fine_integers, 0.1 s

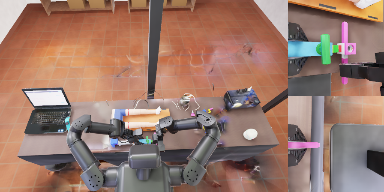R 245 -116 36, -18 0 -98, -2 100 1, 12. L 295 -3 23, 0 -50 -86, -100 -1 1, 30. Camera -82 -1 1339, 53 -2 -84, -4 -100 0
24509,-11557,3589,315,-29652,-88,1208,29463,-266,2273,19357,-19129,5143,2997

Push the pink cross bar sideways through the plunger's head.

24835,-11551,3584,329,-29665,-78,47,29475,-266,2273,19376,-19117,5164,1866
